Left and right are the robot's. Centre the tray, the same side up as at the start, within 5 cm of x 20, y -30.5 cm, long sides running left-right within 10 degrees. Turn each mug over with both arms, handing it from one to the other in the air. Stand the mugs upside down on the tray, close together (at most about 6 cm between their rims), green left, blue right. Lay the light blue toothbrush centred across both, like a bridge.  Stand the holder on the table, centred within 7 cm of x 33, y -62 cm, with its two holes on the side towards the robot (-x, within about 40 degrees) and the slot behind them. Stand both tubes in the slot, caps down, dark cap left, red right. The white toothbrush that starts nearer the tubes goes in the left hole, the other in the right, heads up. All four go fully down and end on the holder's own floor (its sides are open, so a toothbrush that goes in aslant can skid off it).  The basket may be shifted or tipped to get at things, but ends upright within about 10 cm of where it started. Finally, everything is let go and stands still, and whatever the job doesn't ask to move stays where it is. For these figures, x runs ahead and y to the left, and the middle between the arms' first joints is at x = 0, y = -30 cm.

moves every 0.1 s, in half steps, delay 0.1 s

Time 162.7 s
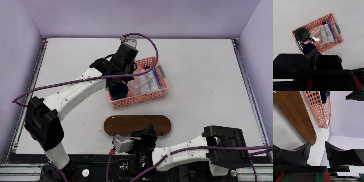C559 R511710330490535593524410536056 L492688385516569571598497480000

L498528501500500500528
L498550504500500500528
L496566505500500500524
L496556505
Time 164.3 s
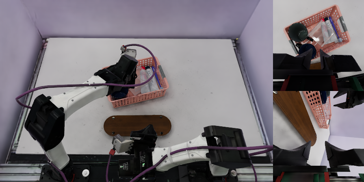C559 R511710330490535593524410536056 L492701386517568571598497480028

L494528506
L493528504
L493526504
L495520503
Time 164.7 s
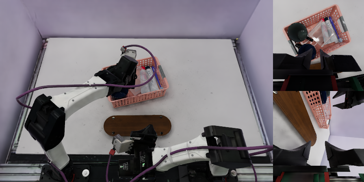C559 R511710330490535593524410536056 L492704386516568571598497480028

L497510502
hold
hold
hold
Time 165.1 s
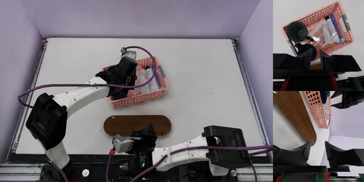C559 R511710330490535593524410536056 L491705386516568571598498480028

hold
L497522499499490503500
L495538499501478506500
L493542500501476506500
L489546502502476508500
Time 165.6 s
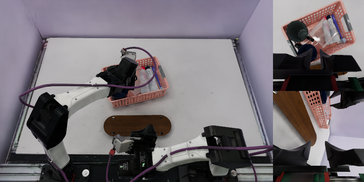C559 R511710330490535593524410536056 L490709386511569571599500484028

L496534500505482504500
L499526503505484501500
L502518503507486500500
L502514503506488499500
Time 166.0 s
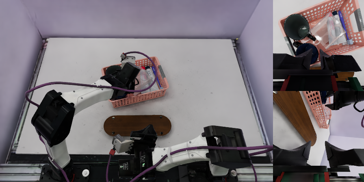C559 R511711330490535593524410536056 L489714386506570571599502490028

L503514501504492500500
L503516501504492500500
L503518501504494500500
L503520501503494501500
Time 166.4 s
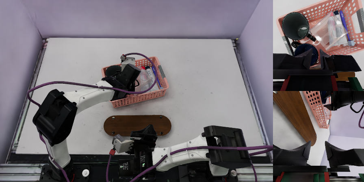C559 R511711330490535593524410536056 L489717387505569572600502491028

L502514499503494501500
L503506501503494501500
L502502499504494500500
L502500499503494501500
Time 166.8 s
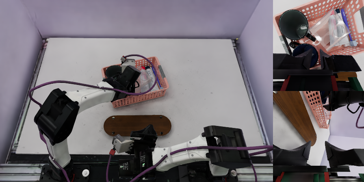C559 R511710330490535593524410536056 L490719387505569572600502491028

L502502499503494501500
L502500499503494501500
L502500499503494501472
L502498499503496501472
